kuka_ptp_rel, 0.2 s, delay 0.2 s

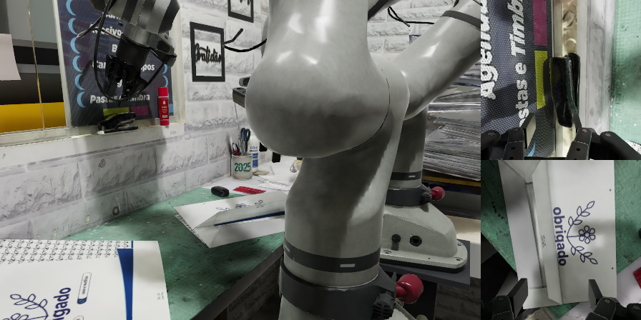R joints 4 -44 -4 -175 -16 139 -43, 311 -237 189, 16 -13 -98, 79 -57 21, 71. L joints -7 12 -19 -107 30 147 45, 674 -60 336, 53 -3 -85, -85 3 -53, 48. Camera -121 631 372, 50 -84 -20, -86 -51 0

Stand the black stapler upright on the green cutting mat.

R: PTP_REL {A1 12.70, A2 -2.01, A3 -14.89, A4 0.27, A5 -14.14, A6 -3.18, A7 9.22}
R: GRIP(70.9)
L: GRIP(48.3)
